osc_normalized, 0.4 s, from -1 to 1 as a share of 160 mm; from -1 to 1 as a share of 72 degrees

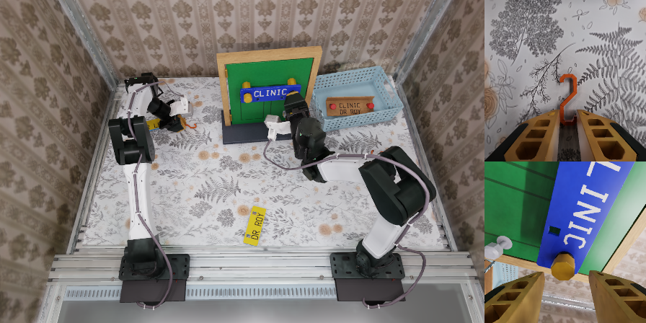R 440 -116 225, 100 6 0, -1 33 95, 45. L 512 272 13, 4 -52 -85, -100 -7 -1, 17. Camera -181 22 950, 49 3 -87, 0 -100 -3

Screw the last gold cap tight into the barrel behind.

[0.033, 0.002, -0.003, 0.000, 0.000, 0.000, 0.02, 0.000, 0.000, 0.000, 0.000, 0.000, 0.000, 1.00]
